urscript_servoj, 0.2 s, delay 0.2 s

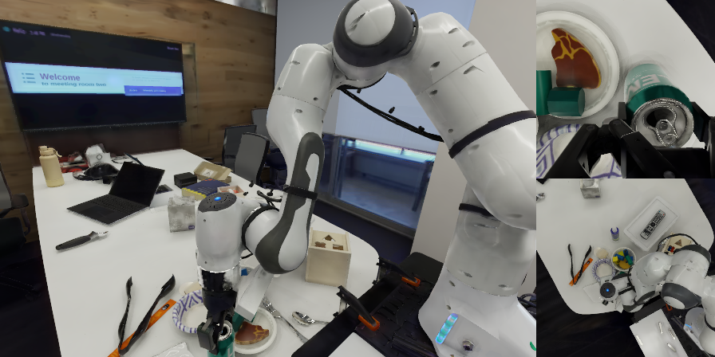R joints 14 41 22 -129 -51 161 50, 358 344 99, 0 0 -100, -49 87 0, 62. Camera -34 567 641, 71 -63 -33, -66 -75 3
servoj([0.2480, 0.7086, 0.3893, -2.2576, -0.8854, 2.8144, 0.8707])
rq_move(74)

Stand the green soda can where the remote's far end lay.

servoj([0.0625, 0.5053, 0.6248, -2.3546, -0.6909, 2.6739, 0.7264])
rq_move(190)
